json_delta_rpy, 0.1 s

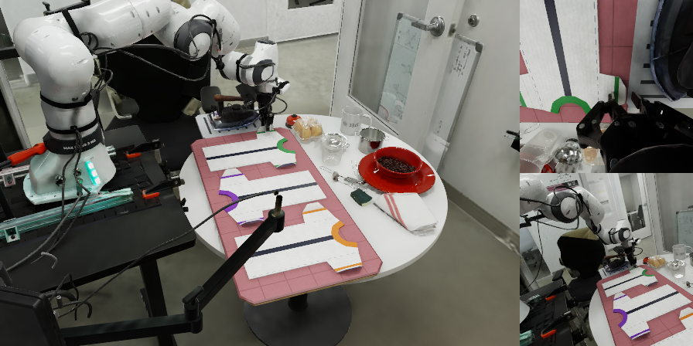R 686 269 42, 1 0 -100, 20 98 0, 44. Camera -33 -1011 894, 38 71 -59, 88 -47 0

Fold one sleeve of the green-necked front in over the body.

{"arm": {"position": {"x": 0.0, "y": -0.3, "z": 0.3}, "grip": 0.50}}
